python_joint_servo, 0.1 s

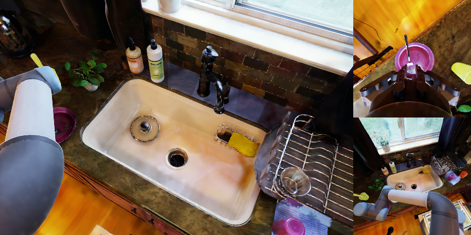R joints -122 -57 79 -113 -96 -86, 651 -287 112, -3 -11 -99, 81 -59 4, 26. Camera -18 -148 805, 27 -47 -84, -88 -48 -1
arm.servo_j([-2.137, -1.003, 1.373, -1.978, -1.680, -1.504])
arm.gripper.move(0.026)

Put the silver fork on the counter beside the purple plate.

arm.servo_j([-2.120, -0.984, 1.392, -1.991, -1.724, -1.626])
